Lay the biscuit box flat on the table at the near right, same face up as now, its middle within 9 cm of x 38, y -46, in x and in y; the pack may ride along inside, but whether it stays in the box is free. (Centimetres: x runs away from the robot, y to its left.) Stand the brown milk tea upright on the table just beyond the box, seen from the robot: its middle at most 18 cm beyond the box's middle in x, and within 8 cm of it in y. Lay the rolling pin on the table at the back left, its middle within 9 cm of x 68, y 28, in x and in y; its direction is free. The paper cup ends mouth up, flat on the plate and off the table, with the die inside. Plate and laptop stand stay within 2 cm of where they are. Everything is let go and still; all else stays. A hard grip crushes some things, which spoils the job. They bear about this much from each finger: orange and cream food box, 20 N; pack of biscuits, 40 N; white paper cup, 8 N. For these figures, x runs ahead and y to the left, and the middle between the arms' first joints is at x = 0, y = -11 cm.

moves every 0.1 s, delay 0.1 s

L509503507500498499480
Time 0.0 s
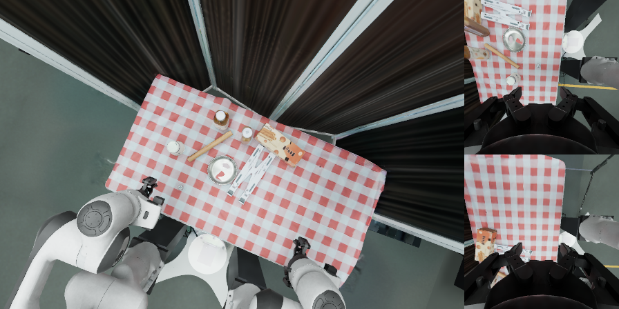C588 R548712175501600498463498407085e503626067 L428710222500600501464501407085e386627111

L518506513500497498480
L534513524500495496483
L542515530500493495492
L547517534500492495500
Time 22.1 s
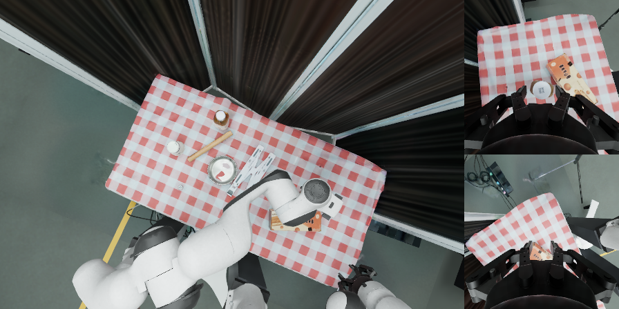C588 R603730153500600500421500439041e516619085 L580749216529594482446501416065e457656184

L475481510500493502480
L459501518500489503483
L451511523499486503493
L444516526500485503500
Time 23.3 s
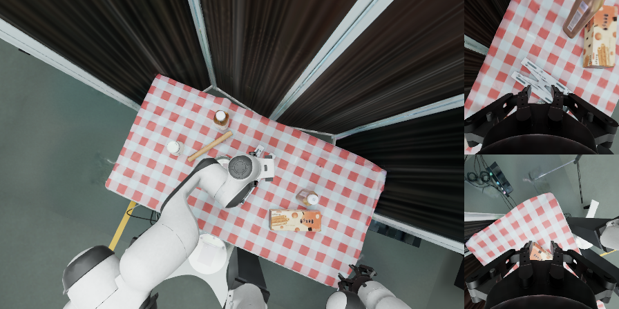C588 R603730153500600500421500439041e516619085 L522755245522597497503497400045e433634180

L445514526501484501500
L445514526501484501500
L446515525501485501500
L447514525502484501500
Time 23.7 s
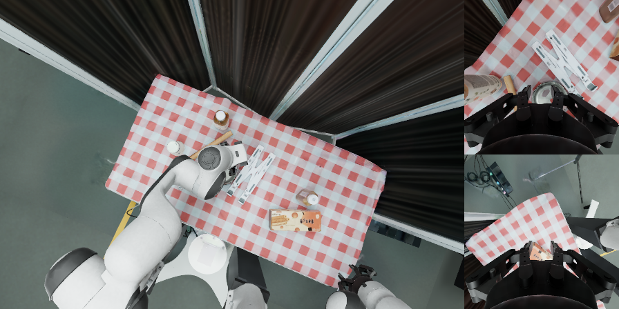C588 R603730153500600500421500439041e516619085 L498762257520598504528498404045e428632181

L447513526502484501500
L457514520501487500500
L466515517501490500500
L483518509501495500500
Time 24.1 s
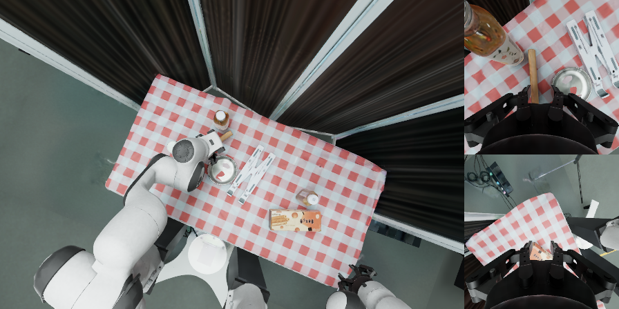C588 R603730153500600500421500439041e516619085 L474768268517598510551500414045e424633185

L494519503
L502511500
L502503501
L501498501
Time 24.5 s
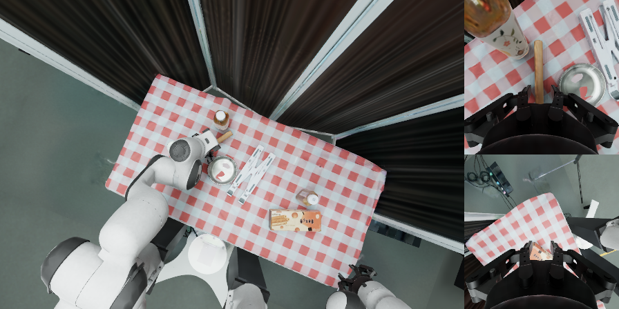C588 R603730153500600500421500439041e516619085 L471774270516598512553501415045e425635188

hold
hold
hold
hold
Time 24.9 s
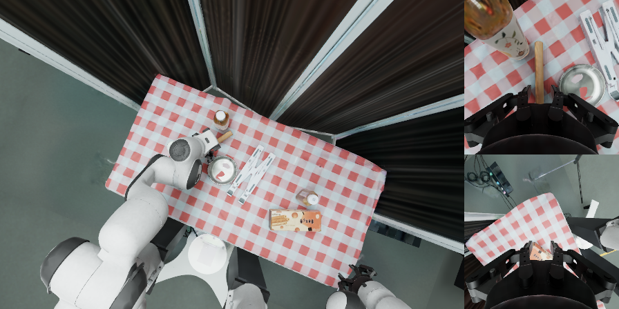C588 R603730153500600500421500439041e516619085 L471774270517598512553501415045e425635188

hold
hold
L500511504500499500500
L500523509500498500500
L502529510
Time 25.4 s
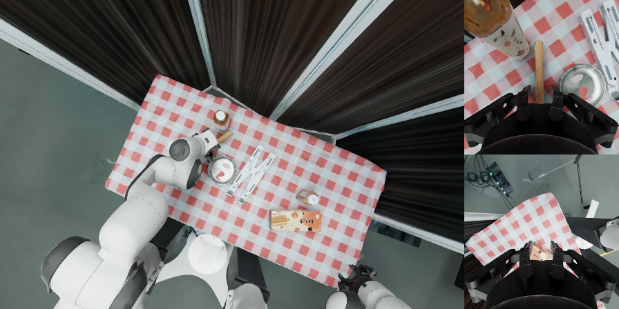C588 R603730153500600500421500439041e516619085 L471776271517598511554501416045e425636190

L505526507
L505510502500500499460
L502502502500499500460
L500499502500500500460
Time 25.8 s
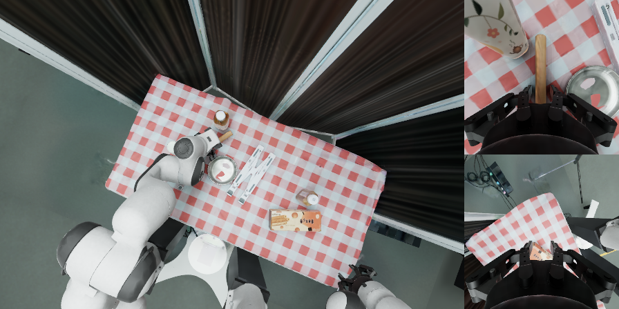C588 R603730153500600500421500439041e516619085 L472784272517598511555500416038e428642195

L500500501500500500467
L500500500500500500476
L500500500500500500476
L500500500501500500476
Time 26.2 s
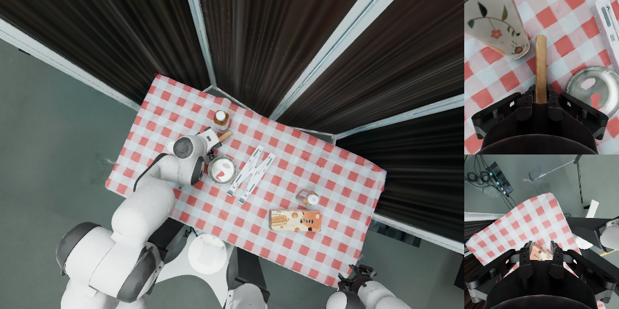C588 R603730153500600500421500439041e516619085 L472784273517598511555500416023e428641195

hold
L497489497
L495477494
L490456489
L487445486
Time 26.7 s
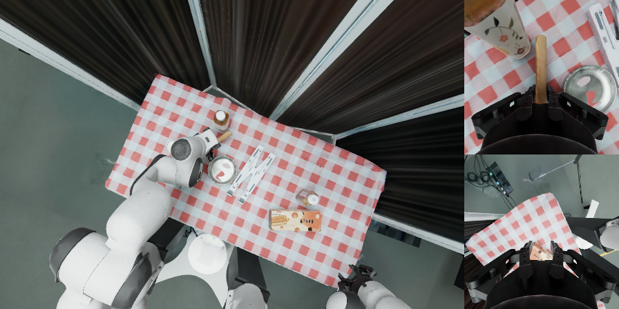C588 R603730153500600500421500439041e516619085 L471780272517598512555501416023e427639193

L485440484
L485441484
L484451492
L482460498
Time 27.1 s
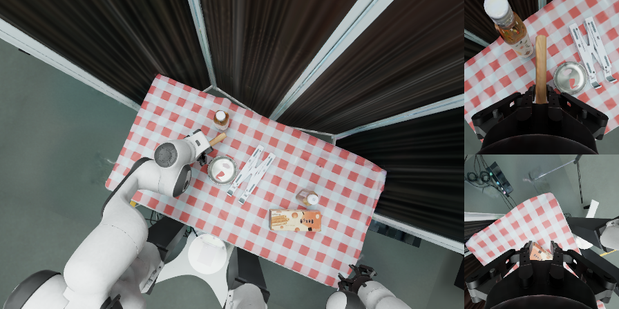C588 R603730153500600500421500439041e516619085 L466755266517598512555501416023e416626175

L478483514
L476497524
L473517539
L474526546
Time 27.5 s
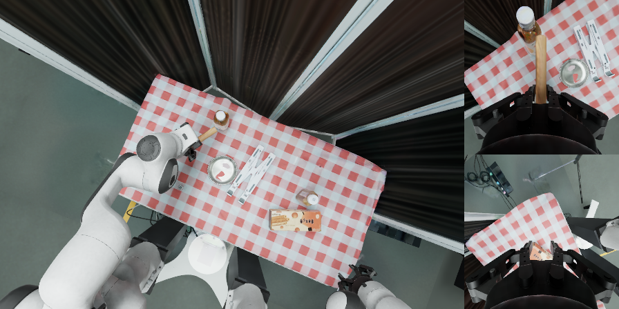C588 R603730153500600500421500439041e516619085 L457745270517598513555501417023e411623170

L473532550
L474531550
L474528549
L475529549
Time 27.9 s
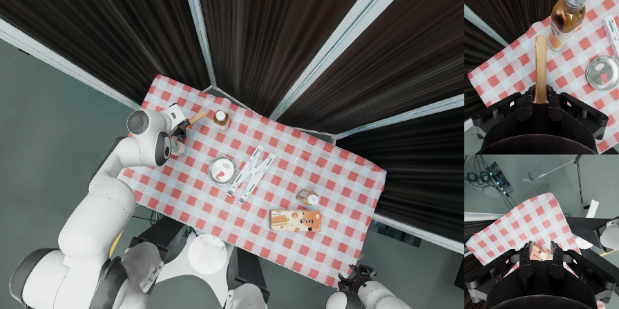C588 R603730153500600500421500439041e516619085 L444758290516598512555501417023e415632188

L481530539
L487530530
L496531514
L500533507
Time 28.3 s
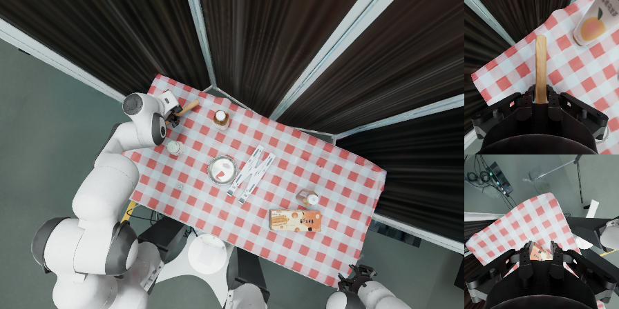C588 R603730153500600500421500439041e516619085 L435771306516598512555501417023e415644203

L501526501
L501515502
L500505503
L501506502
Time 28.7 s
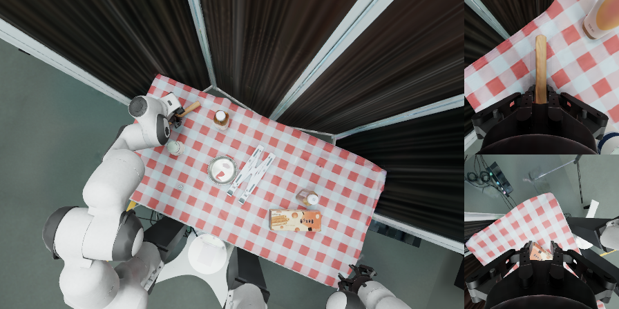C588 R603730153500600500421500439041e516619085 L434782307516598512555501417023e416650208

L500507501
L501503502
L501499502
hold
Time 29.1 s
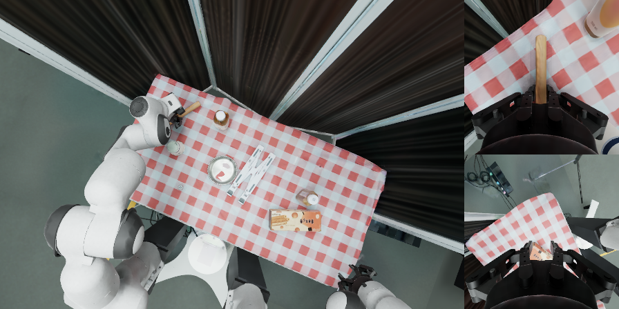C588 R603730153500600500421500439041e516619085 L435784307517598512555501416023e416651209

hold
hold
L500500500500500500521
L500500500500500500521
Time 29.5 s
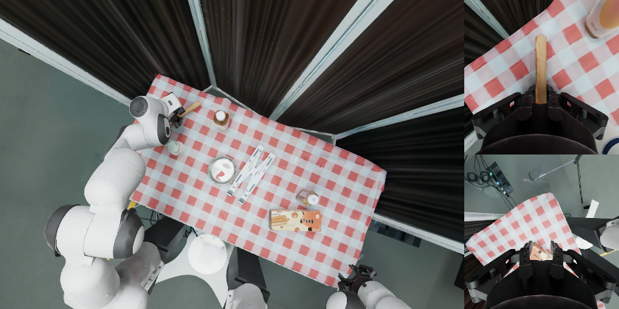C588 R603730153500600500421500439041e516619085 L435783307517598512555501416023e416651209

L500500500500500500521
L500499500500500500514
L500499500500500500505
hold
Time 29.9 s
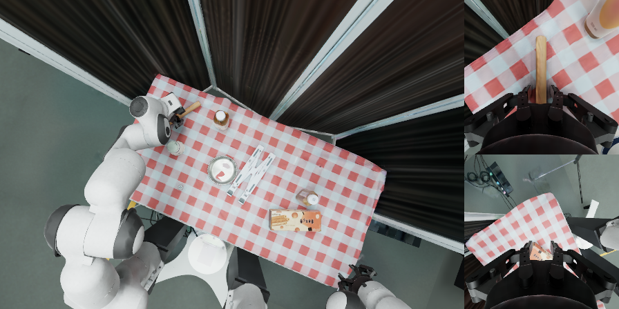C588 R603730153500600500421500439041e516619085 L435783307517598512555501416045e416651209

L500488500
L500475500
L499457492499501501500
L498449484498502503500
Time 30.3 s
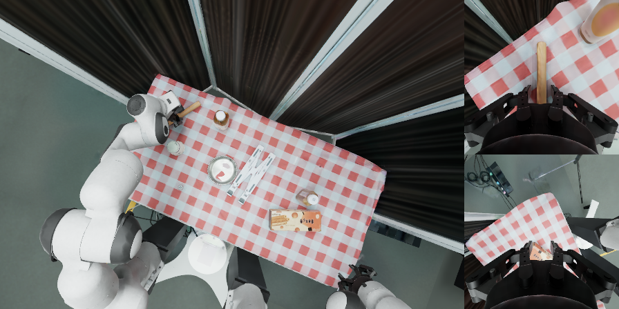C588 R603730153500600500421500439041e516619085 L435776307517598512555501416045e415647205

L499457466497504506527
L500469454497505507527
L500486440496506509524
L498493437496508509515
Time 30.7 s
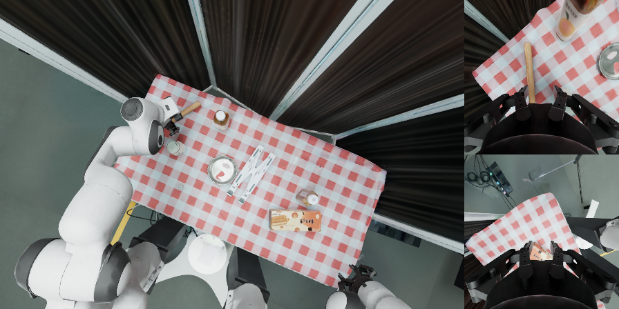C588 R603730153500600500421500439041e516619085 L435760292511599507548501412061e414634191

L498496445496507508506
L498496456497505506500
L498503476499502504500
L499510488500501503500
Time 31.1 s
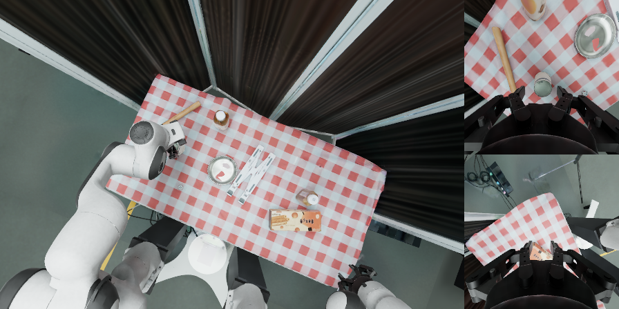C588 R603730153500600500421500439041e516619085 L435758271501600501540500408072e412627179

L499510498
L499504501
L499498502
L499498501
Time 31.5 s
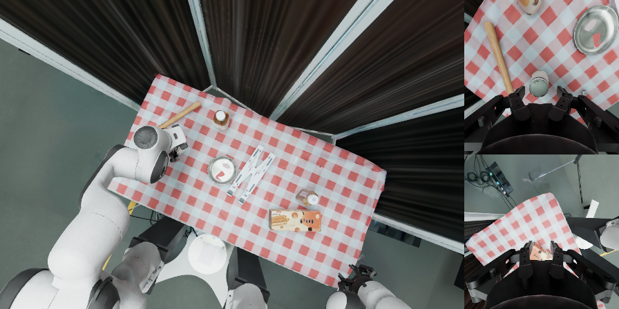C588 R603730153500600500421500439041e516619085 L435761269499600501539501408072e413627179

hold
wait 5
L499503501
L499506502
L499507502
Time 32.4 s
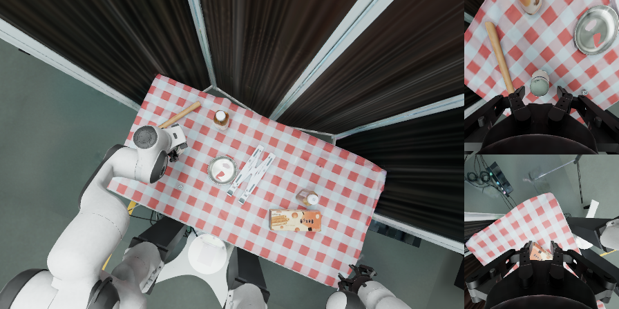C588 R603730153500600500421500439041e516619085 L434761269499600501539501408072e413627179

L500508504
L500507504
L499507504
L500507502
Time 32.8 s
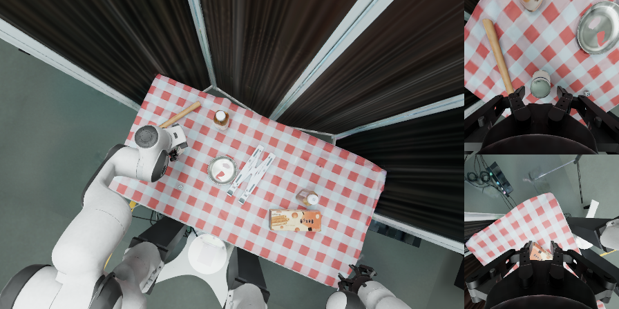C588 R603730153500600500421500439041e516619085 L434763270499600501539501408072e414628181

L500507502
L501507501
L501508501500500499484
L501508501500500499484
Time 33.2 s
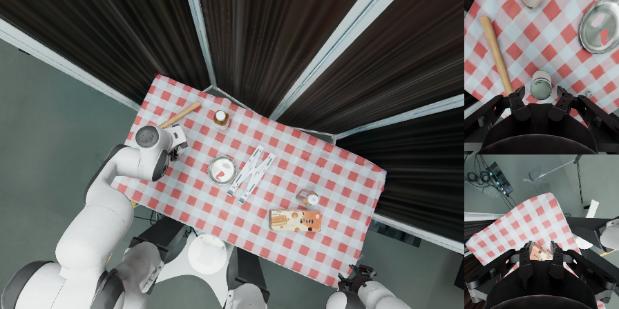C588 R603730153500600500421500439041e516619085 L434766270499600500539501408070e415629182

L501508502500500499486
L500508502
L501508502
L501506501
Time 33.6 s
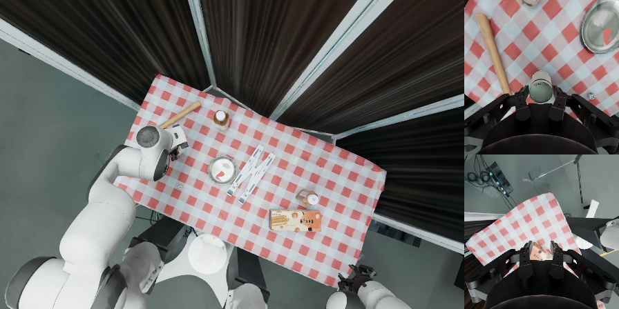C588 R603730153500600500421500439041e516619085 L434769270499600500539501408055e415630184

L501505501
L501504501
L500505501
L501505501
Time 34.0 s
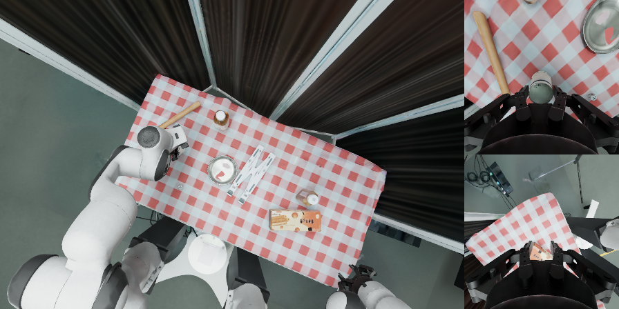C588 R603730153500600500421500439041e516619085 L434770270499600500539501408055e416630185

L501505501
L501504501
L500505502
L500505502
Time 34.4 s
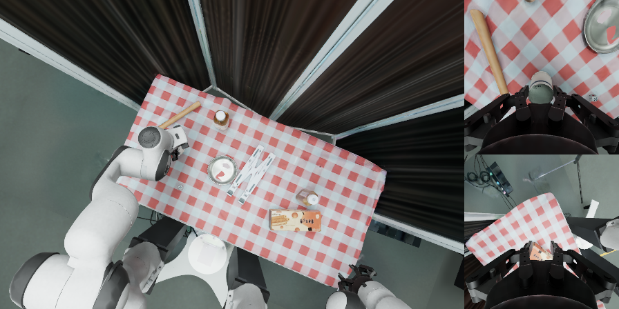C588 R603730153500600500421500439041e516619085 L434771270499600500539501408055e416631186

L501505502
L500500500
hold
hold
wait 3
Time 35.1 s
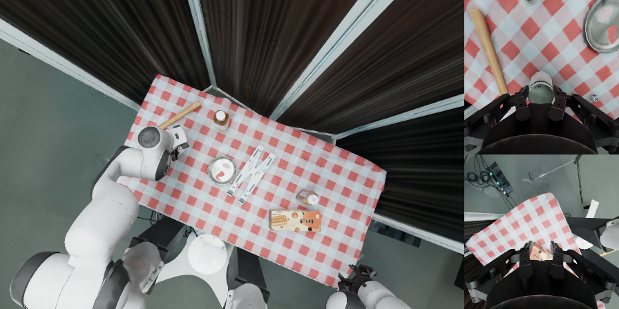C588 R603730153500600500421500439041e516619085 L434772270499600500539501408055e416631186

hold
hold
L501488500500499499500
L501476500499498497500
L503471498498495490500
